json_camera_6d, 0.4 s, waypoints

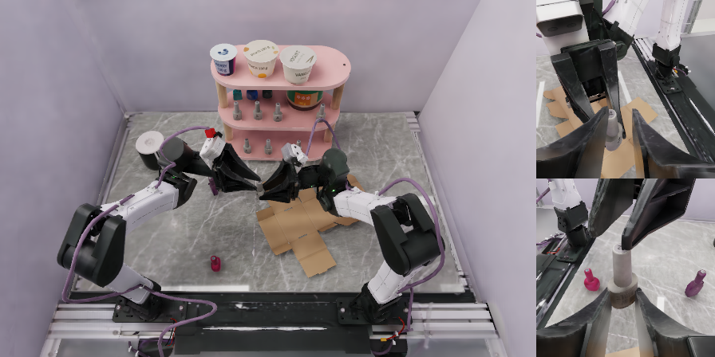R -14 34 861, -98 14 -14, -20 -81 55, 25. L -36 5 805, 97 17 -19, -25 80 -55, 25. Camera 966, 0 -54 -84
{"right": {"position": [-0.014, 0.034, 0.861], "rotation": [0.036, -0.568, -0.823, -0.199, -0.811, 0.551], "gripper": 0.025}, "left": {"position": [-0.036, 0.005, 0.805], "rotation": [-0.062, -0.576, -0.815, -0.250, 0.800, -0.546], "gripper": 0.025}}

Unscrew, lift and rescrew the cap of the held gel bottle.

{"right": {"position": [-0.014, 0.034, 0.861], "rotation": [0.033, -0.565, -0.824, -0.202, -0.811, 0.548], "gripper": 0.000}, "left": {"position": [-0.024, 0.010, 0.823], "rotation": [-0.001, -0.563, -0.826, -0.211, 0.808, -0.550], "gripper": 0.026}}
